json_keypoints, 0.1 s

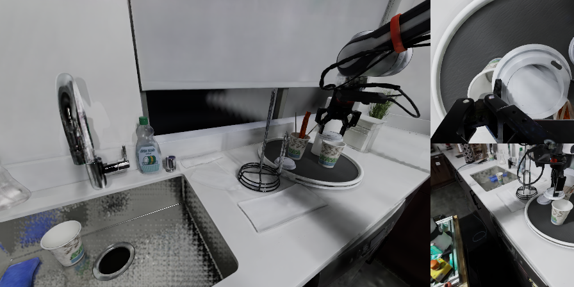R 639 -165 180, 0 0 -100, 56 83 0, 74. Camera 230 516 406, 84 -36 -42, -37 -93 5
{"arm": {"points": [638.5, -165.3, 300.5, 612.6, -204.1, 180.4, 664.6, -126.2, 180.6]}}

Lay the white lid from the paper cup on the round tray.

{"arm": {"points": [611.9, -113.6, 285.9, 588.4, -148.5, 166.1, 636.4, -80.7, 165.7]}}
